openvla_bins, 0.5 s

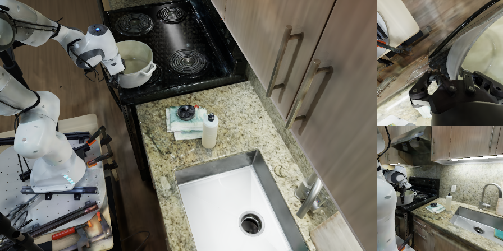R -321 -204 1439, 5 45 89, 27 -86 42, 56. Camera 1149, 0 -60 -80

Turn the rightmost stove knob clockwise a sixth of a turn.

135 91 63 127 129 123 161
